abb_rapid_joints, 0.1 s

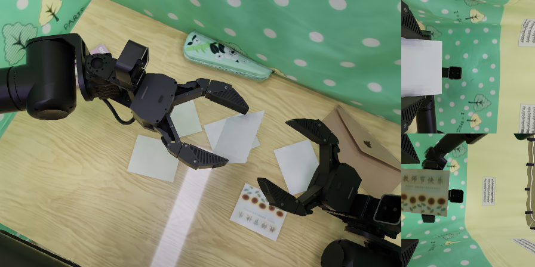R joints 13 -24 -4 -100 -47 -9 86, 339 -130 224, 10 93 35, 99 -11 0, 108. L joints -38 53 -62 -118 53 1 -32, 327 -81 245, 0 -100 -6, -100 0 4, 88. Camera 184 -72 765, 23 9 -97, 38 -93 0
T_ROB_R: MoveAbsJ [13.2,-23.8,-3.6,-99.9,-47.1,-9.1,85.6], vmax, fine, tool0;
T_ROB_R: g_MoveTo 107.6;
T_ROB_L: MoveAbsJ [-38.0,52.6,-62.2,-117.8,53.5,1.1,-32.2], vmax, fine, tool0;
T_ROB_L: g_MoveTo 87.8;

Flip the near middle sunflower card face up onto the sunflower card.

T_ROB_R: MoveAbsJ [11.8,-22.2,-1.8,-98.4,-46.8,-9.8,86.3], vmax, fine, tool0;
T_ROB_R: g_MoveTo 107.8;
T_ROB_L: MoveAbsJ [-32.4,46.4,-59.4,-109.8,52.0,-7.9,-38.1], vmax, fine, tool0;
T_ROB_L: g_MoveTo 77.2;
